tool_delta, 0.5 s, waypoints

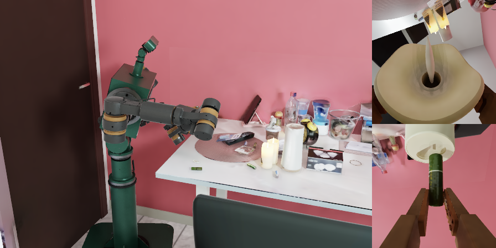R 51 591 1836, 44 2 90, -89 -13 44, 13. L 79 703 1905, 70 -9 -71, 61 -44 66, 52. Base. Camera 812, 0 34 94, 100 0 0

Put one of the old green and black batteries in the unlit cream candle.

R502503503500500500496 L500500500500500500459 B500500500
